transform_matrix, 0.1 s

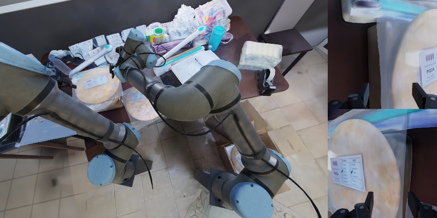R 523 433 109, -30 57 -76, 35 -68 -65, 57. L 388 690 120, 24 -44 -86, 39 -77 50, 70. Camera 81 -6 749, 38 14 -92, 17 -98 -8
right matrix: 0.888 0.348 -0.300 0.523 0.460 -0.678 0.573 0.433 -0.004 -0.647 -0.762 0.109; gripper: 0.057
left matrix: 0.888 0.395 0.237 0.388 0.460 -0.770 -0.442 0.690 0.008 0.502 -0.865 0.120; gripper: 0.070

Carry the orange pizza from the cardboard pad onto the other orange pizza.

right matrix: 0.889 0.348 -0.298 0.523 0.458 -0.680 0.573 0.435 -0.004 -0.646 -0.764 0.106; gripper: 0.058
left matrix: 0.889 0.394 0.234 0.390 0.458 -0.769 -0.446 0.687 0.004 0.504 -0.864 0.115
